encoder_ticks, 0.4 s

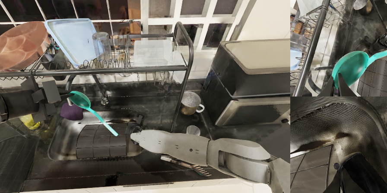R joints -47 -14 91 70 -108 13 -44, 614 125 -13, 67 19 -72, -14 -92 -37, 2. L joints 55 106 -61 -140 40 14 15, 439 275 481, 70 -51 -50, -68 -29 -67, 6. Torso joints -119. Base. Head 0 49. Camera 158 59 786, 66 -1 -75, -1 -100 0
1519,1892,3078,2843,820,2201,1549,2,2678,3249,1355,452,2500,2205,2221,6,-119,0,0,2048,2048,2603

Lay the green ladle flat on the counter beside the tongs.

1521,1894,3079,2842,822,2201,1551,0,2678,3249,1355,452,2500,2205,2221,0,-119,0,0,2048,2048,2603
